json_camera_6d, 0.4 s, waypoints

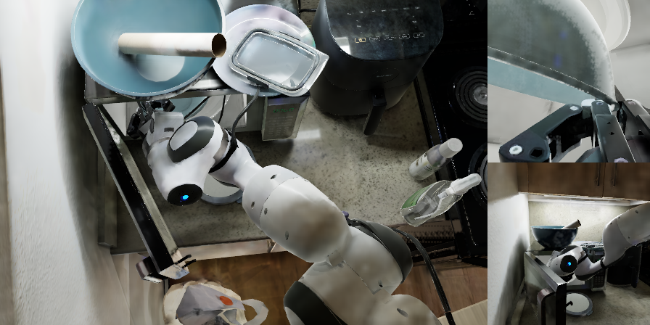R -249 -149 1087, -39 -63 67, -80 60 9, 10. Camera 1126, 0 -29 -96
{"arm": {"position": [-0.249, -0.149, 1.087], "rotation": [0.459, 0.496, 0.737, -0.797, 0.597, 0.094], "gripper": 0.010}}

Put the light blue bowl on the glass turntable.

{"arm": {"position": [-0.245, -0.157, 1.081], "rotation": [0.437, 0.474, 0.764, -0.806, 0.583, 0.100], "gripper": 0.000}}
